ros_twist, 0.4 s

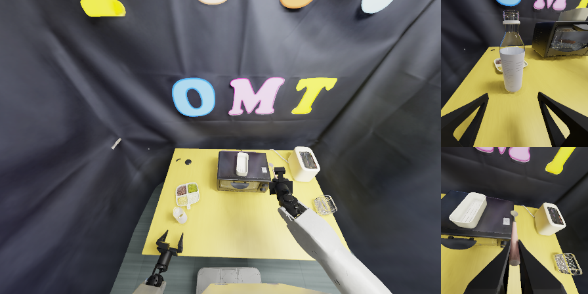R 522 -230 337, 85 -15 -51, -5 -98 21, 13. L 321 322 78, 96 -17 -20, -17 -99 0, 89. Base. Camera 161 59 995, 66 0 -75, 0 -100 0

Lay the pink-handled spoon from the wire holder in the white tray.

right_twist: {linear: {x: 0.038, y: 0.112, z: -0.020}, angular: {x: -0.02, y: -0.08, z: 0.07}}
right_gripper: {position: 0.000}
left_twist: {linear: {x: 0.000, y: 0.000, z: 0.000}, angular: {x: 0.00, y: 0.00, z: 0.00}}
left_gripper: {position: 0.090}
cmd_vel: {linear: {x: 0.000, y: 0.000}, angular: {z: 0.000}}
